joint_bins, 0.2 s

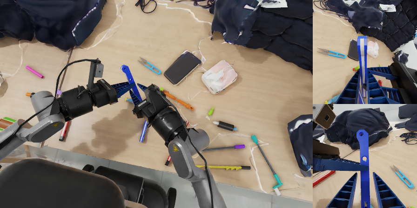R joints -7 -32 26 -114 118 -31 63, 389 9 152, 54 78 -33, 77 -61 -17, 33. L joints -5 38 -28 -120 -133 -26 -115, 398 28 163, 65 -68 -32, -40 -67 62, 12. Camera 189 -120 911, 21 6 -98, 26 -97 0

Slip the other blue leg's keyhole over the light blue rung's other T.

131 124 127 124 125 128 127 85 128 128 128 128 128 128 128 0
